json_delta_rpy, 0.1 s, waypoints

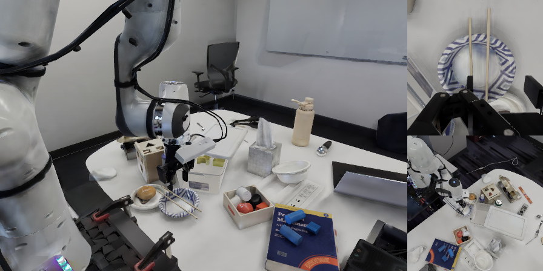R 394 81 142, -1 2 -100, -100 -1 1, 64. Camera -17 -461 649, 63 64 -44, 70 -71 -2

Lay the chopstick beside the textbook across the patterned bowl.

{"arm": {"position": {"x": -9.5, "y": -6.7, "z": 72.3}, "rotation": {"roll": -1.1, "pitch": -0.7, "yaw": 0.0}, "grip": 0.91}}
